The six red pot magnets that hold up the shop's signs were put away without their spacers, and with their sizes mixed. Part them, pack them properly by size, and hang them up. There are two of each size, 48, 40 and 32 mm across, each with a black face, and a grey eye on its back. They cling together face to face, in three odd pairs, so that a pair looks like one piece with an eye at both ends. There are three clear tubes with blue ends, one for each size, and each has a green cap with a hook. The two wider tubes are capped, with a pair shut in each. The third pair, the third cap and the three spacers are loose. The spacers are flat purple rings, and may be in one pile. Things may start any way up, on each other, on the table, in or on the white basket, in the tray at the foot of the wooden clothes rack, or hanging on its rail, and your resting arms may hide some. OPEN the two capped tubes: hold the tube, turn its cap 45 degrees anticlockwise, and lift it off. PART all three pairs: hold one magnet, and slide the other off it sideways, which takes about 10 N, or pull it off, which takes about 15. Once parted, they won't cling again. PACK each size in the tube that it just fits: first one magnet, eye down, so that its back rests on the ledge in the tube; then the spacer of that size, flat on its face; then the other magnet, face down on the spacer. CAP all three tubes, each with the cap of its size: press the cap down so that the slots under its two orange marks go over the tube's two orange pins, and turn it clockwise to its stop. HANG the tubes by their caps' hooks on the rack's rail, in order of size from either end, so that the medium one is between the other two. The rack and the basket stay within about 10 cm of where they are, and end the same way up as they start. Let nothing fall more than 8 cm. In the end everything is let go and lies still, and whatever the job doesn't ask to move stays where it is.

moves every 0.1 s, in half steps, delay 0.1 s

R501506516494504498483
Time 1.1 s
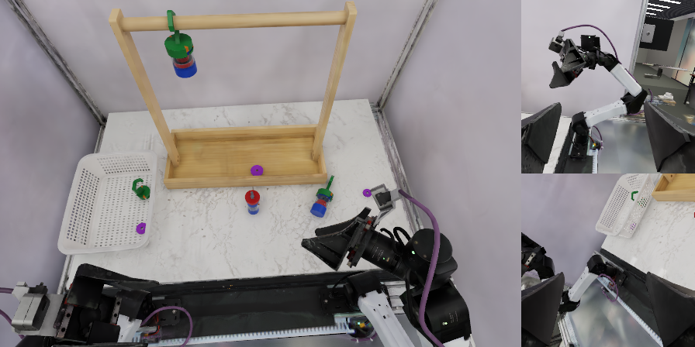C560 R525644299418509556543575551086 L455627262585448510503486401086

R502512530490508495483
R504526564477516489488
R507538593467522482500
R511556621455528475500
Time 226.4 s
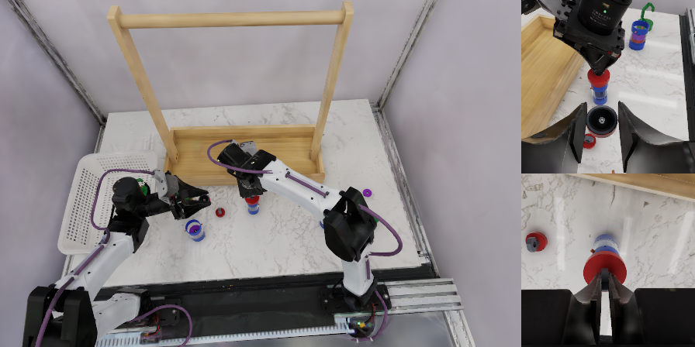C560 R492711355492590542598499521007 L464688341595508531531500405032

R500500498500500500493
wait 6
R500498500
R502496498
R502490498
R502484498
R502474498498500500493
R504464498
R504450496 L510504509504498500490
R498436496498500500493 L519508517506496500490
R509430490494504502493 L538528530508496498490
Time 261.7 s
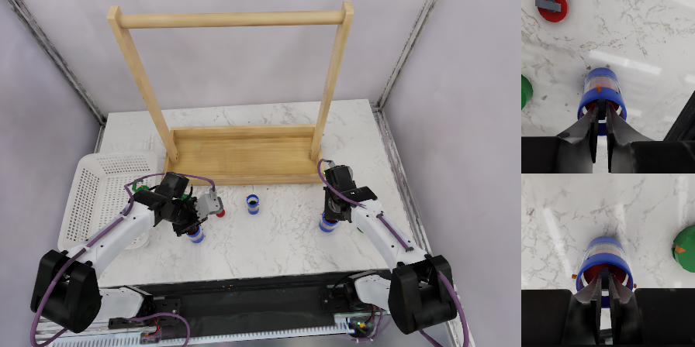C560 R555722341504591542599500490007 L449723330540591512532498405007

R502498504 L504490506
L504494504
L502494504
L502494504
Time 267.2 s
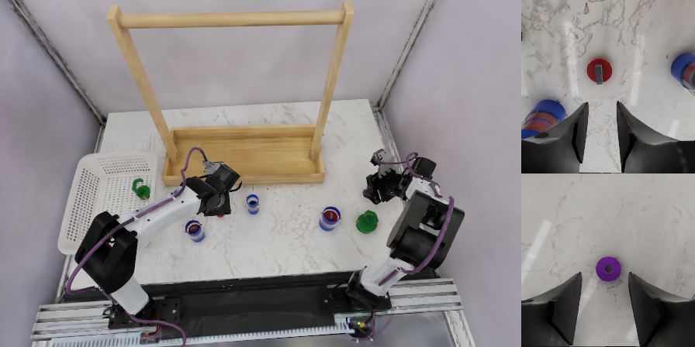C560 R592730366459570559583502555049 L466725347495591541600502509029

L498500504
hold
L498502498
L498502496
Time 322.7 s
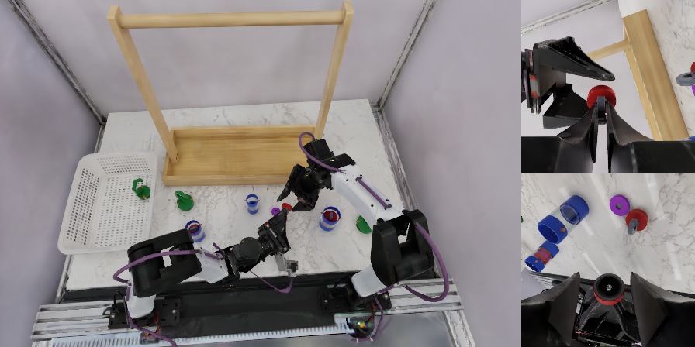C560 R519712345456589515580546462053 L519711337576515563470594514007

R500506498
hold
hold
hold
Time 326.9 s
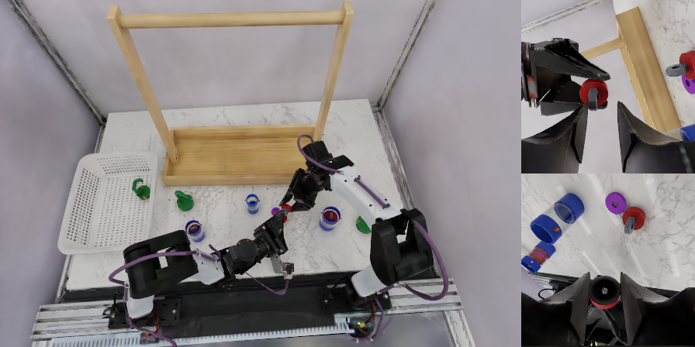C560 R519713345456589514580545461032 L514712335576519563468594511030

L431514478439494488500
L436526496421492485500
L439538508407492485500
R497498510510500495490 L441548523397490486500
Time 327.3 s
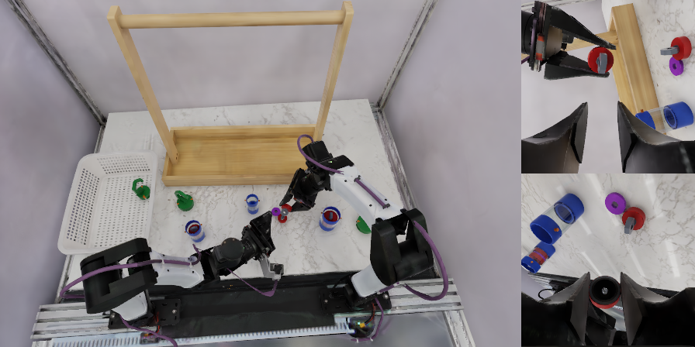C560 R519713345456589514580545461032 L505707334576525560480597485030

R495498518521502491490 L447552519391492486500
R487494523543502484490 L457538514389494481500
R477490523559500479490 L461526508389496477500
R467490516576498474490 L460524506389496475500
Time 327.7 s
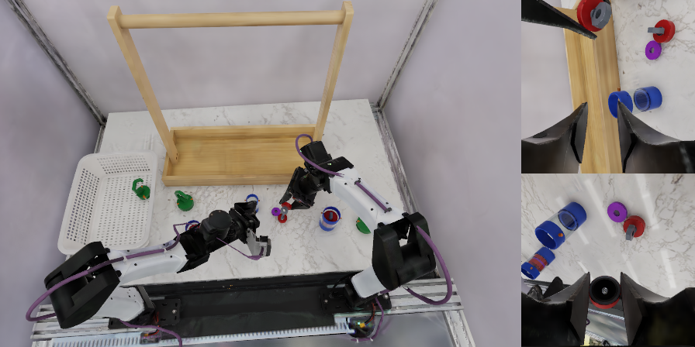C560 R517711346462589526583545469032 L495709342575542551493582443030

R463488522584500471490 L460522502389498475500
R460486526592502469490 L460518498389498473500
R460482532594504469490 L464514496389498473500
R462478534596506472490 L466520496387498473500
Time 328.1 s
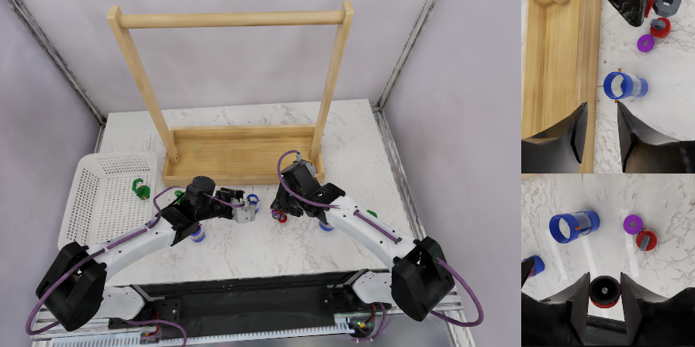C560 R510710343469577555591541493032 L487706350579549537509550414030

R464472534598506474490 L464526496385500475500
R466468532596506476490 L462526498387498473500
R466464526593504477490 L462518500391498472500
R469460524585506481490 L470528500405498472500
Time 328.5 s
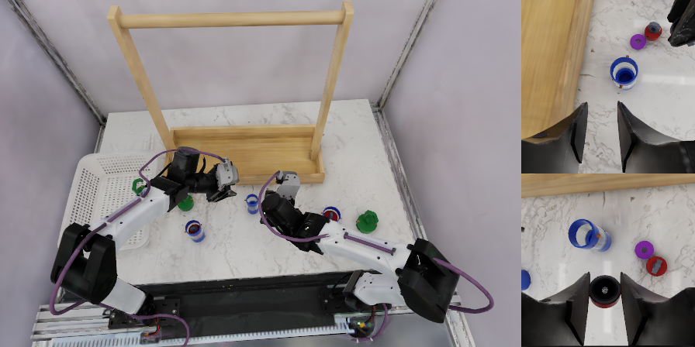C560 R503710342473553581595527514032 L479707358583552520519507402030

R473466520577506480490 L478538503419500475500
R479474517565506482490 L488564493441502481500
R483478513559506485490 L497580490457504485500
R487478509551506489490 L503586482471504488500
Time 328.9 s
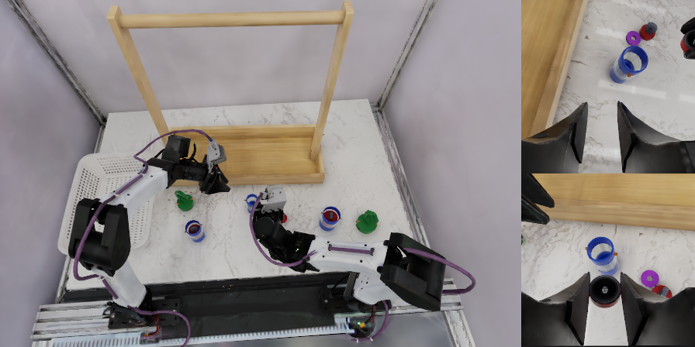C560 R497708342474528592597511524032 L475714362586549509522479405030

R488480505545506491490 L505586482481504491500
R492484502537504492490 L503576476482504493500
R496490500530504494490 L503562476482504493500
R502498498520504493490 L503538480486504493500
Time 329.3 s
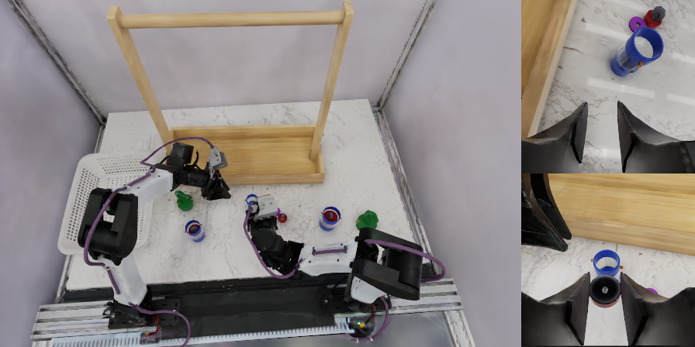C560 R494707343475513596597502525032 L475724361587549507522474406030

R504506496514502495490 L503524480486504493500
R506506496508502496490 L503518480486504493500
R508510496506502496490 L503518478486504493500
R508512494504502496490 L503520478484504493500
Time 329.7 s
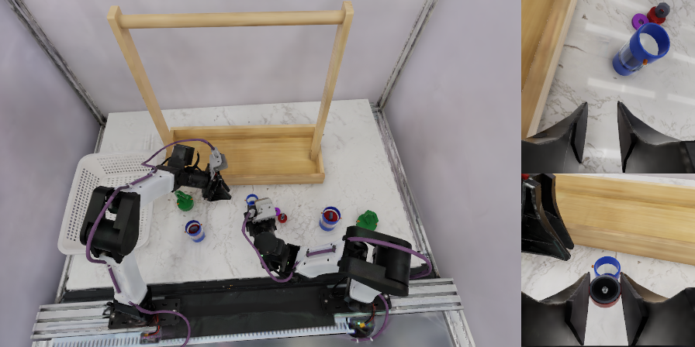C560 R494706343475508597597500525032 L475725362587549507522475406030

R506516494502502494490 L501520478484504493500
R506518494500502494490 L501520478486502495500
R506518494500500494490 L499514482488502497500
R506516494 L501504490494500498500
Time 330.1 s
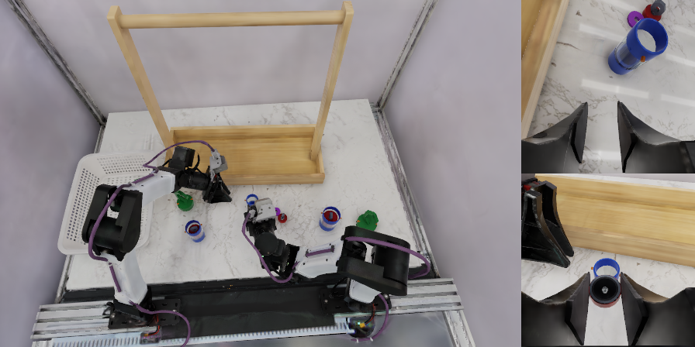C560 R494706343476507597597499525032 L475727359588547503520469407030

R506510496
hold
hold
hold
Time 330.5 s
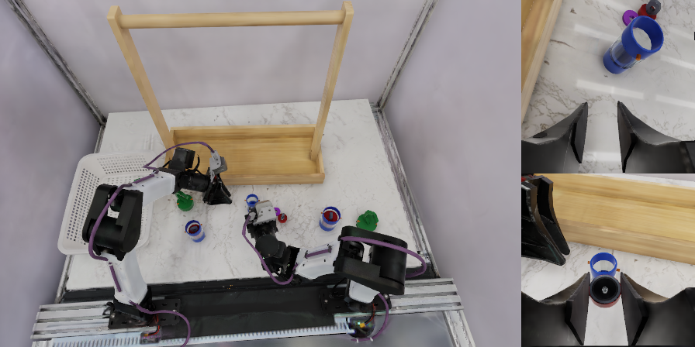C560 R495707343476507597597497525032 L475727359589546502519468407030

hold
R498508506496500496490
R497514512490498493490
R492516526483498491490
R486514539475496490490
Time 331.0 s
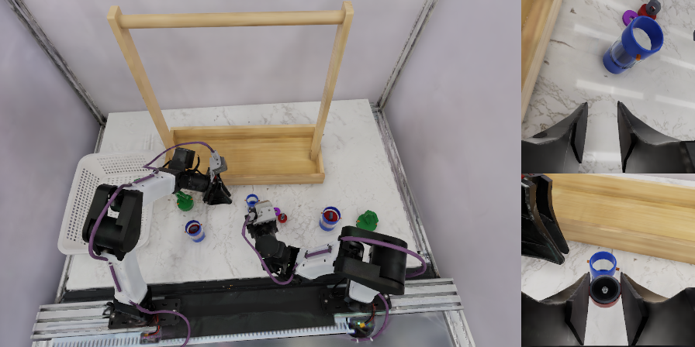C560 R495710342475511596597494525032 L475727359589546502519467407030

R475498559472498496490
R470486566470498500490
R470486560474498504490
R475494551478498505490
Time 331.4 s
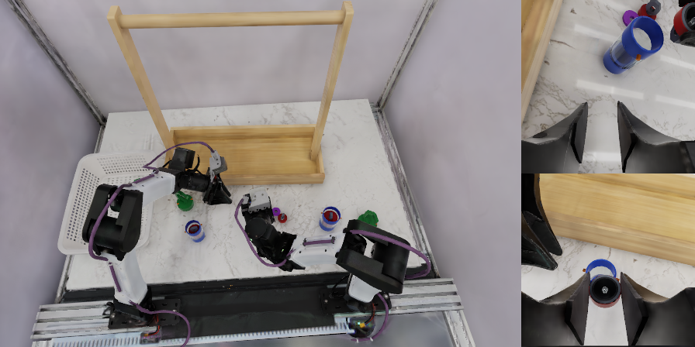C560 R493709352478522595597494524032 L475727359589546502519468407030

R482510533484498505490
R487522521490498503490
R491522514492498504490
R493520510494498502490
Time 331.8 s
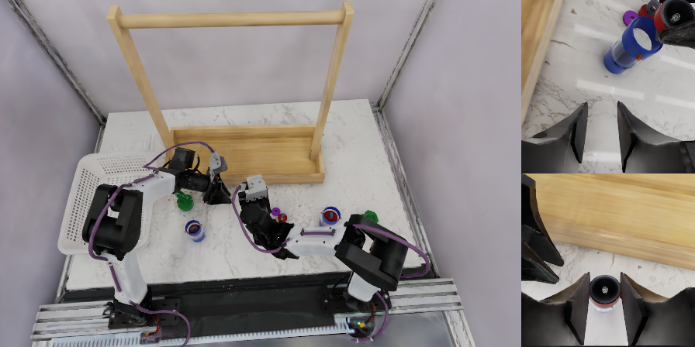C560 R491711355478527594597495525032 L475727359589546502519468407030

R496510508
R497500510498500506490
R497496510498500506490
R497496510498502506490
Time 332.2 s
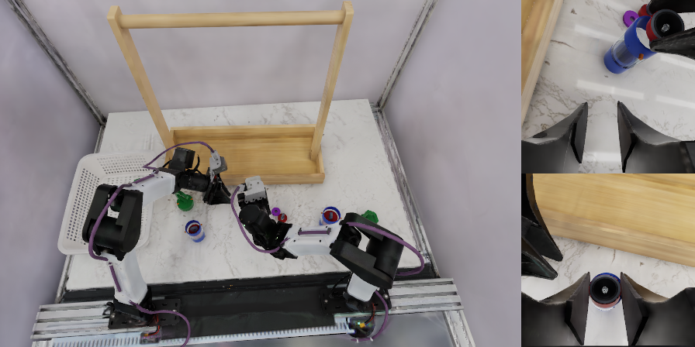C560 R491713355477528593597494525032 L475727359589546502519468407030

R497496510498502506490
R497496510498502506490
R498496508
R496496506
R496494504
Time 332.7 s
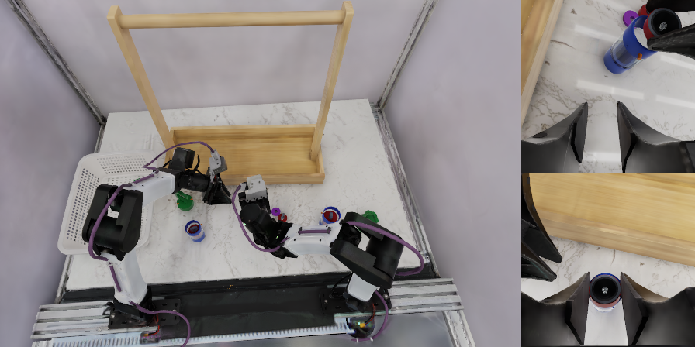C560 R491713356477528593597497524032 L475727359589546502519468407030

R496494504
R496494502
R498496502
hold
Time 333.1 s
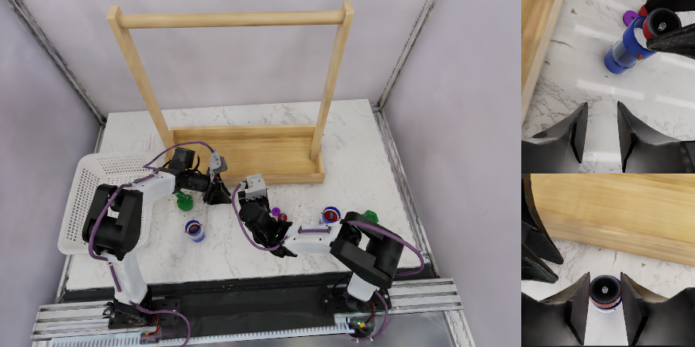C560 R491713356477529593597497524032 L475727359589546502520468407030

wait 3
R498502502
R500506502502500502490
R500510502
R500512502
R502512500
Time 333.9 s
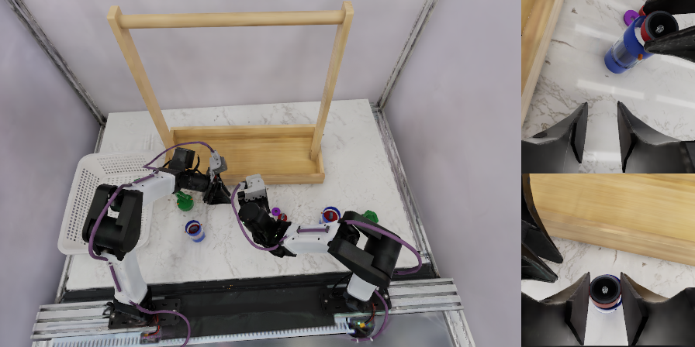C560 R490714357477529593597497524032 L475727359588547503520468407030

R504514500
R506514498502500500490
R508514498
R510514497
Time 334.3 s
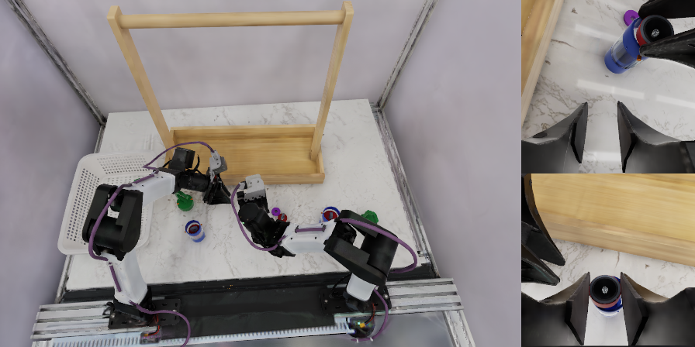C560 R489715357477528593597499524032 L475727359588547503520468407030

R512514495
R512514495
R512514495
R512514495
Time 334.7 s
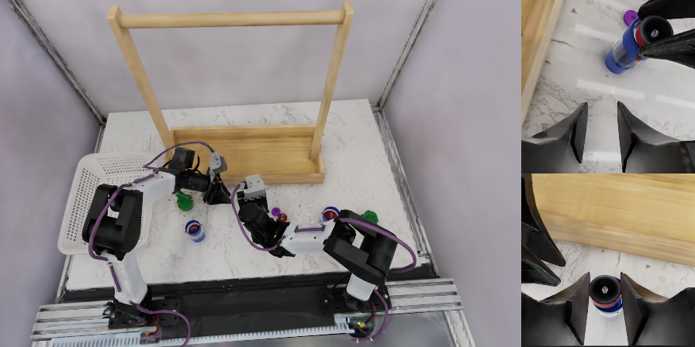C560 R490715357477527593597499524032 L475727359588547503520468407030

R510514495
R508514496496498494490
R508514496496498494490
R508512496496498494490
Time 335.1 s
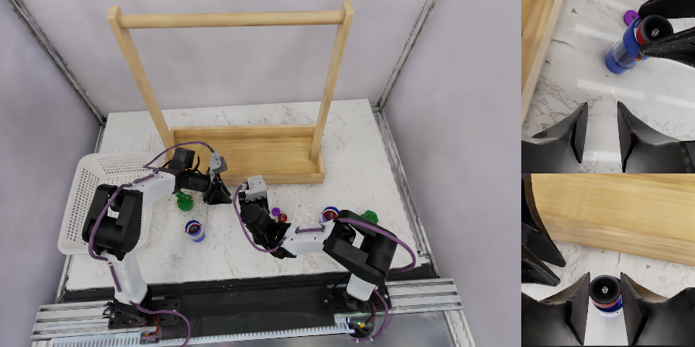C560 R490715357477526594597500524032 L475727359588547503520468407030

R506510496496498494490
R500504496
R500504496
R500504496
R500504496
R500504496
R500504498
R502504498
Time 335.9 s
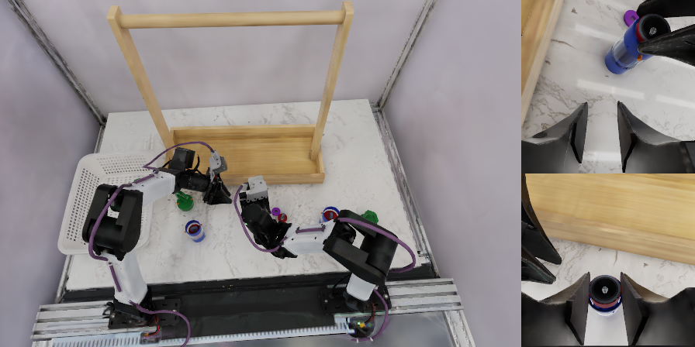C560 R491716357477527593597499524032 L475727359588547503520468407030

hold
hold
hold
hold
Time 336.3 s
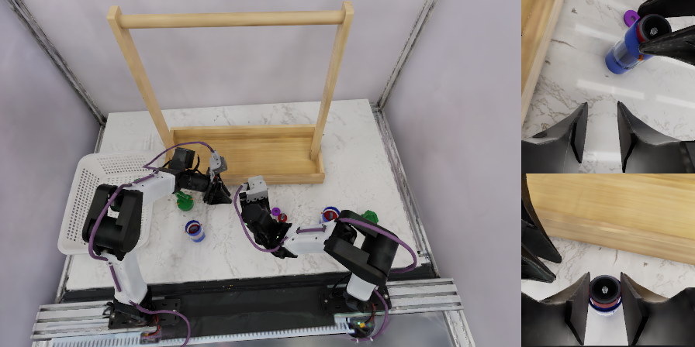C560 R491716357476528593597499525032 L475727359588547503520468407030

R500504500
R500504502
R498504504
R498504508
R498506508
R497506510
R498506508502502500490
R496506504504500500490
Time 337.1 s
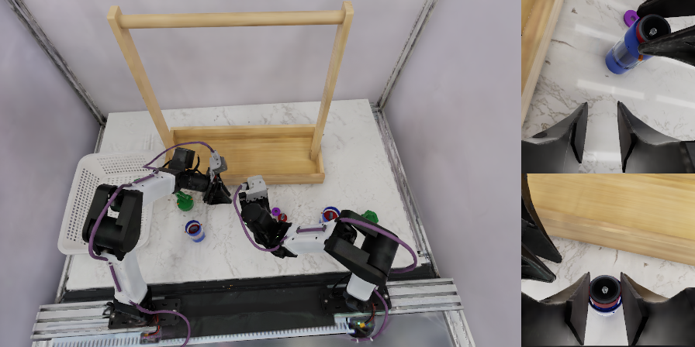C560 R491716357476528593597498526032 L475727359588547503520468407030

R496504504510502503490
R496504502516502505490
R498502500522502507490
R504502498525504510490
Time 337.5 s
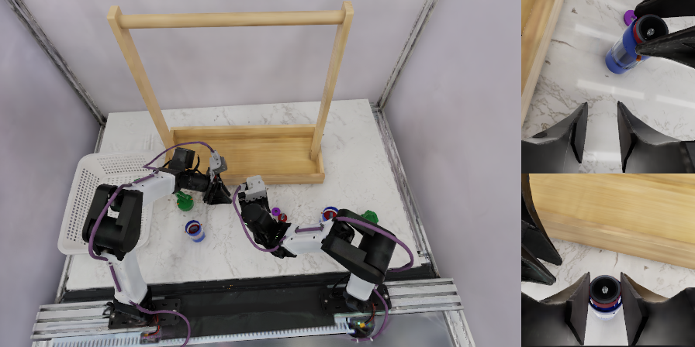C560 R490716358475524594597497526032 L475727359588547503520468407030

R506502494525504510490
R506500492525504510490
R506502492522504507490
R506502492518504507490
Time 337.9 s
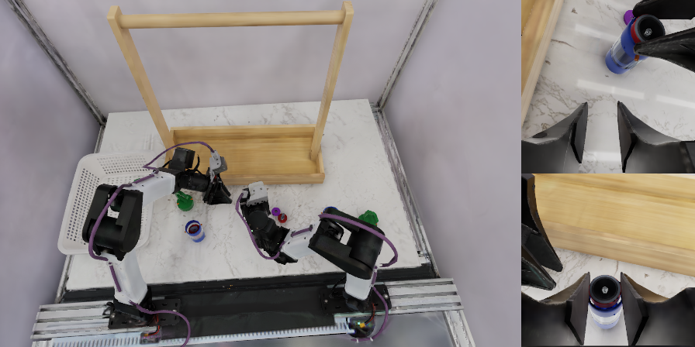C560 R490715358475512596597497526032 L475727359588547503520468407030

R506502494512504505490
R506502494506504504490
R506502494
R506504494
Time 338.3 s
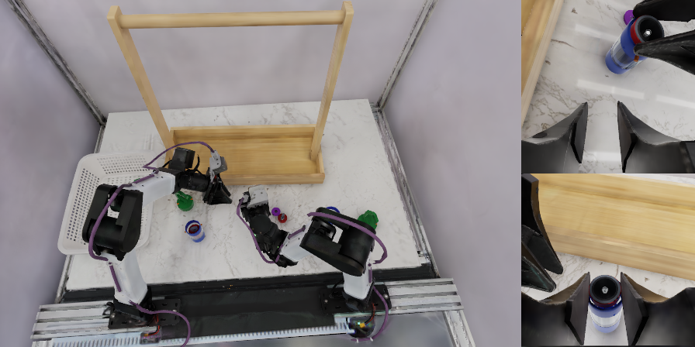C560 R490715358474509596597497526032 L475727359588547503520468407030

R506504494
R506504494
R506502498
R504502498
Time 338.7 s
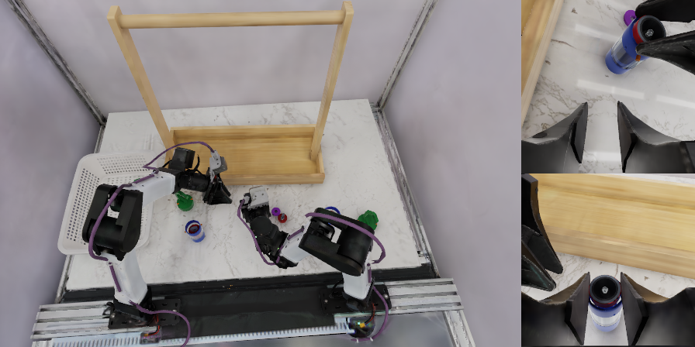C560 R490715357475507597597498525032 L475727359588547503520468407030

hold
hold
hold
hold
